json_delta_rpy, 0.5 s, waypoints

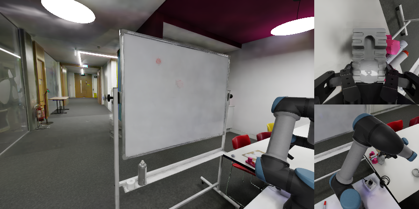R 303 -462 50, 34 48 -81, 44 69 58, 51. Camera -96 881 654, 86 -49 -13, -49 -87 3

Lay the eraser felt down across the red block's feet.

{"arm": {"position": {"x": 0.1, "y": -1.6, "z": 35.2}, "rotation": {"roll": -0.1, "pitch": 0.0, "yaw": 0.0}, "grip": 0.13}}
